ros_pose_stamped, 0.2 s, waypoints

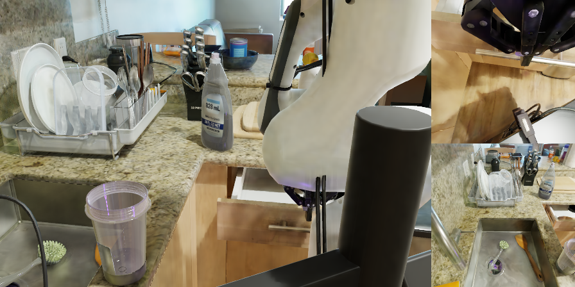R 278 -165 129, -1 0 -100, -45 -89 1, 0. Camera -348 383 644, 83 -41 -39, -44 -90 0
pose: {position: {x: 0.2776, y: -0.1652, z: 0.1291}, orientation: {x: 0.973, y: -0.230, z: -0.007, w: 0.003}}
gripper: {position: 0.0000}

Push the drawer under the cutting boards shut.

pose: {position: {x: 0.2696, y: -0.1662, z: 0.1175}, orientation: {x: 0.964, y: -0.267, z: 0.006, w: 0.000}}
